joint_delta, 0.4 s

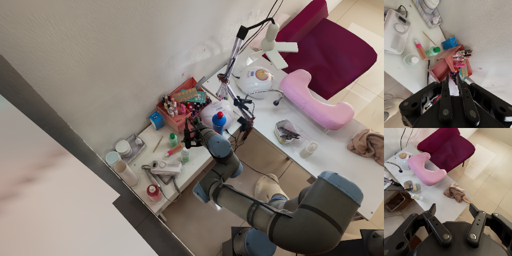R joints -73 -55 -113 -76 82 15, 379 -365 417, 46 0 -89, -1 -100 0, 87. L joints -41 -87 -133 -7 75 -61, 497 571 234, 63 34 -70, 71 9 69, 22. Camera -54 558 1281, 46 2 -89, 2 -100 -1

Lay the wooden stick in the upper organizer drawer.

L505504507478494514499
